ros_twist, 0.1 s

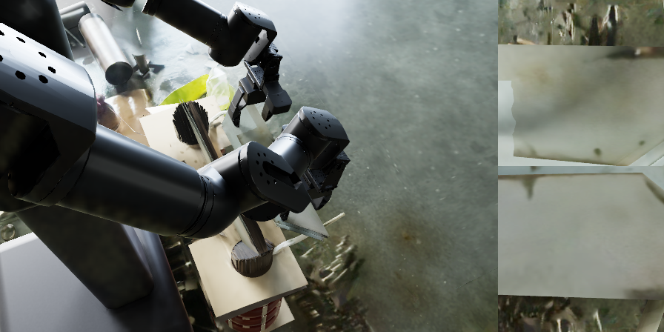R 415 -131 40, -17 -2 -98, 99 -1 -17, 77. L 425 169 34, -17 -2 -99, -99 1 17, 77. Camera 112 -522 974, 22 50 -84, 91 -41 0

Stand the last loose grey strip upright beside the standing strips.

right_twist: {linear: {x: -0.017, y: 0.000, z: 0.001}, angular: {x: 0.00, y: 0.02, z: 0.04}}
right_gripper: {position: 0.063}
left_twist: {linear: {x: -0.023, y: -0.001, z: 0.004}, angular: {x: 0.02, y: 0.02, z: 0.03}}
left_gripper: {position: 0.063}
